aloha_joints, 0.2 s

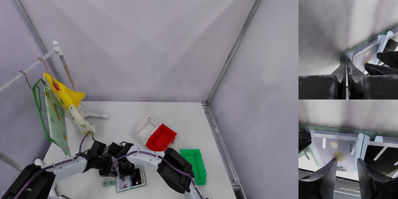R joints 60 123 90 -52 -5 48, 158 62 23, -5 12 -99, 23 -97 -13, 32. L joints -21 84 30 -17 27 -37, 179 130 15, 10 -53 -84, 17 -83 54, 0. Camera -59 -36 893, 68 -3 -73, -1 -100 3
[-0.372, 1.474, 0.526, -0.291, 0.469, -0.644, 0.00, 1.053, 2.149, 1.563, -0.910, -0.091, 0.830, 0.38]

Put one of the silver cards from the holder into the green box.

[-0.377, 1.472, 0.522, -0.305, 0.460, -0.642, 0.00, 1.069, 2.168, 1.606, -0.926, -0.089, 0.846, 0.38]
